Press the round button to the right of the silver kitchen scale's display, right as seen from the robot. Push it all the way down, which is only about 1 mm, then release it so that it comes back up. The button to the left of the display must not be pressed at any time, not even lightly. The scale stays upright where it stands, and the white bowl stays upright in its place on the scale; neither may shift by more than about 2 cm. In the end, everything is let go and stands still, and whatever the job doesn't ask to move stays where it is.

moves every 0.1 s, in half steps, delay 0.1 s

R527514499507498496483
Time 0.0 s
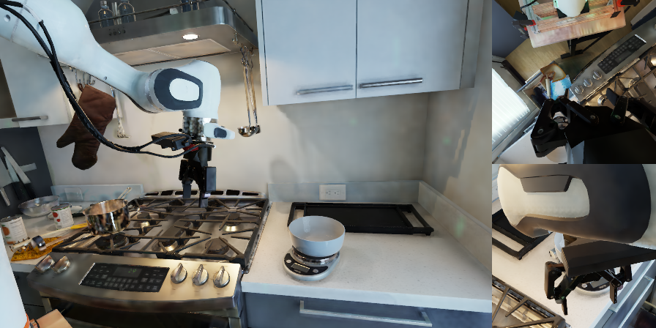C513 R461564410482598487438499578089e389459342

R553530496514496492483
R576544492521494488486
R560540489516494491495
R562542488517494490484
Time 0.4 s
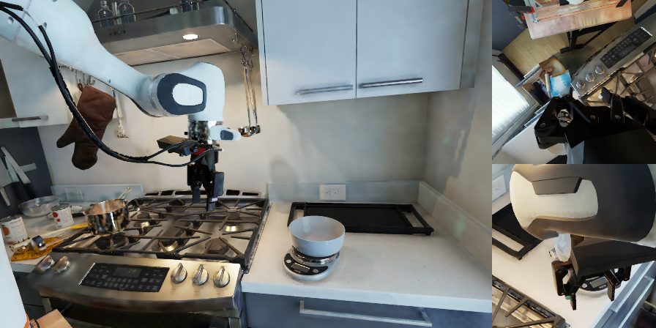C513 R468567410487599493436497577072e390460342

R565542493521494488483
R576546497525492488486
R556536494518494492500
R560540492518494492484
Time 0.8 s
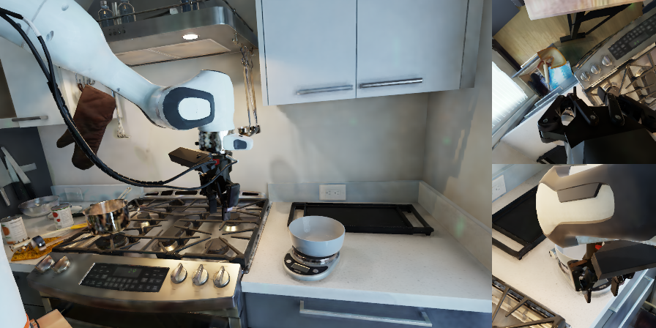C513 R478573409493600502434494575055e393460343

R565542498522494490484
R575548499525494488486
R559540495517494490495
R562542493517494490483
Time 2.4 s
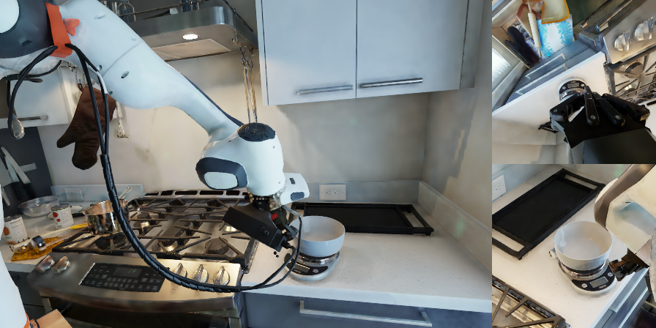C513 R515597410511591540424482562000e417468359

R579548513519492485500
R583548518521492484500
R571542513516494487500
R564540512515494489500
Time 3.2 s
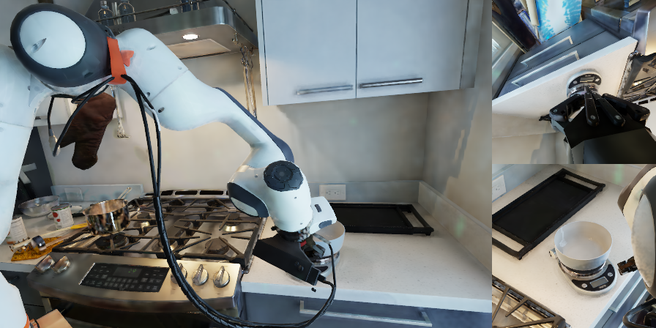C513 R531608412519583552419483556000e433478364

R531514515511496496500
R526512513511496496500
R525510511511496496500
R524510510510496497500
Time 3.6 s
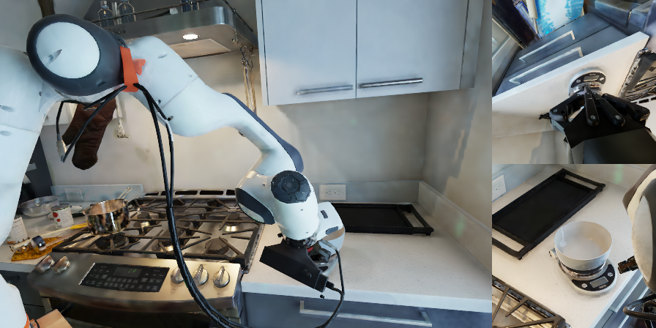C513 R535611413520581555418482555000e436481365

R524510510510496497500
R518506508507498496500
R514502508507498496500
R508500507506498499500
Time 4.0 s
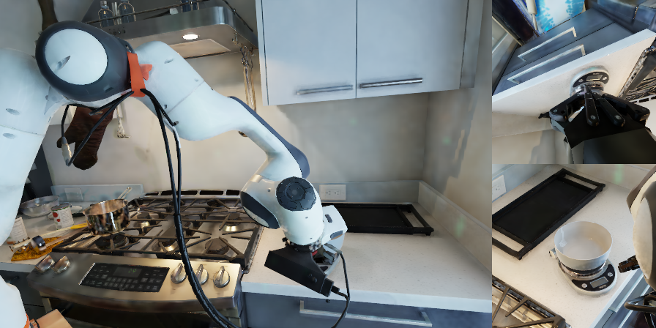C513 R537613414520579557418482554000e439483365

R506498506506498499500
R505496504
R505496504
R504498503
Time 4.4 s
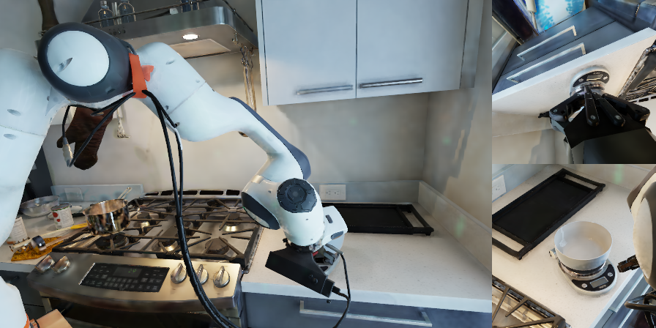C513 R538613414520579558417482553000e439484365

hold
hold
hold
hold
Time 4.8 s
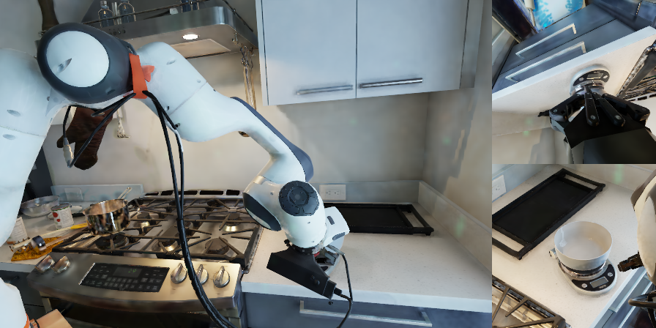C513 R538612414520578560417481552000e440484364

hold
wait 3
R516506516501500497500
R533514534
R541528548502500495500
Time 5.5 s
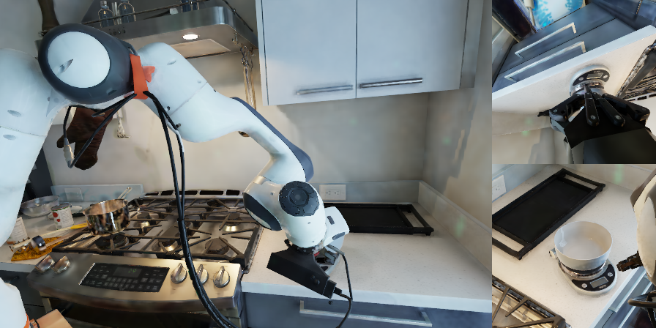C513 R539612415520577560417481552000e440485365

R539542554
R531542542
R521540525
R514534513495502498500
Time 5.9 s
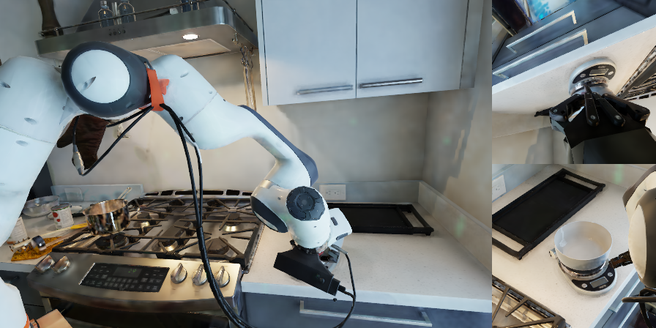C513 R542616423520576562416480551000e444490367

R507528505495504498500
R504524503495504498500
R501522502495502498500
R500520500493502499500
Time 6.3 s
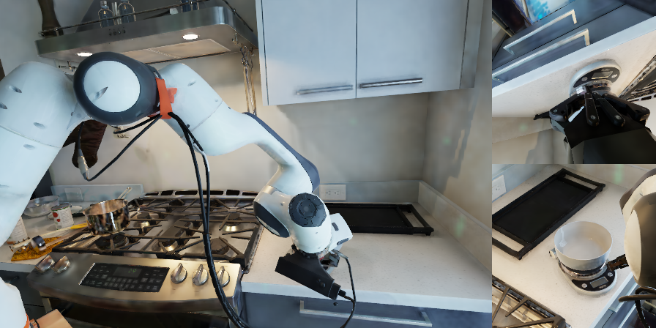C513 R543620424520576562416480551000e446493368

R499518498493502499500
R501518497493502499500
R500518496493502499500
R500520496493502499500
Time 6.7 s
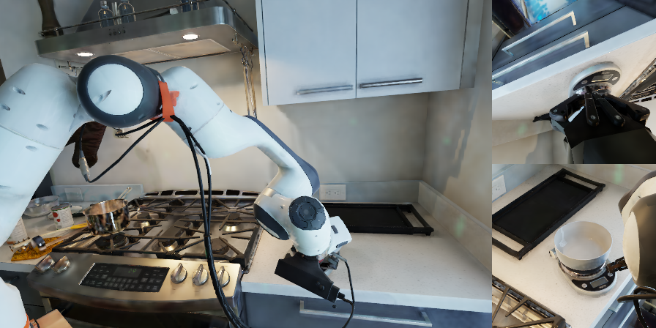C513 R542622424519576562416479551000e446494368

R500520496493502499500
R500520496494502497500
R500520496494502497500
R501520497494502497500
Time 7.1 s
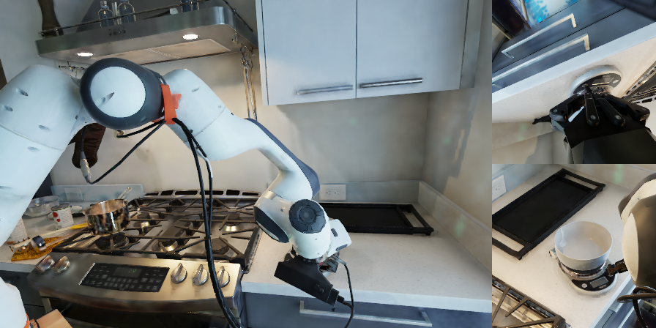C513 R542624424519576562417479551000e447494369

R501518497495502498500
R501518497495502498500
R500518496495502498500
R500518496495502498500
R500518496495502498500
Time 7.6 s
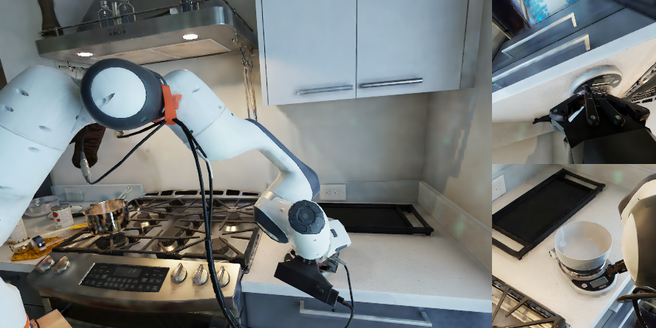C513 R542624424519576562417480551000e447495369

R500518496495502498500
R500518496493502499500
R500518496493502499500
R500516496495502498500
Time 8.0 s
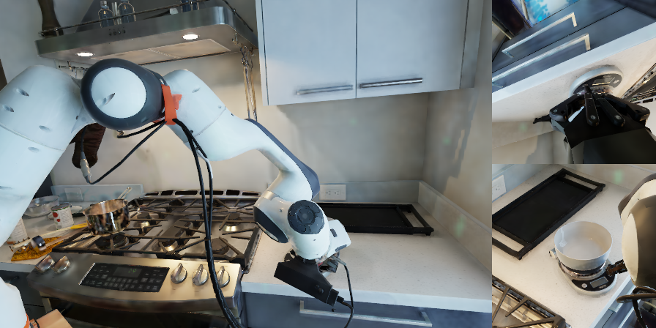C513 R542624424520576562417480551000e447495369

R500498496495502498500
R500478496495502498500
R497456479495502498514
R491432464496502500509
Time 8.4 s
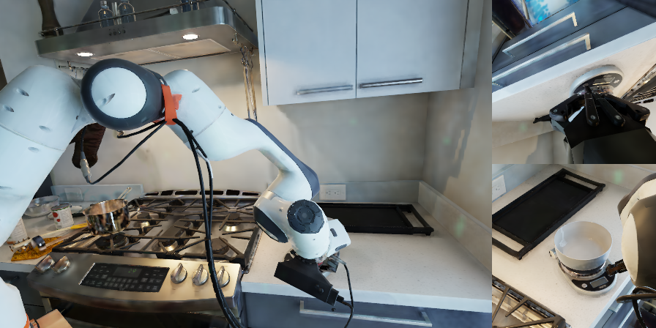C513 R542624424520576561417480552001e447494369

R482410439494500501540
R470398421495500503534
R459396415496500505540
R452402417498500505540
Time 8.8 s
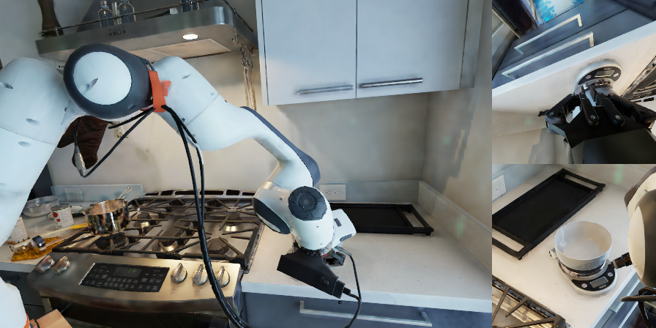C513 R545615418523577560416484553025e443489366

R449418430499500507540
R448434444499500507540
R454456464499498507540
R459472479499498507534
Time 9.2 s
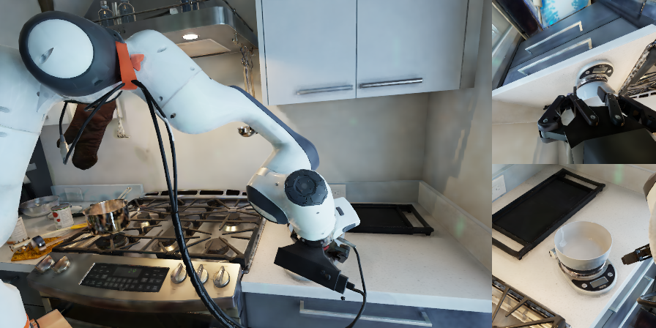C513 R543604408523577559417484553060e438481361

R465482487499498507525
R470488491499498507516
R475488491499498507508
R475486491499498507500
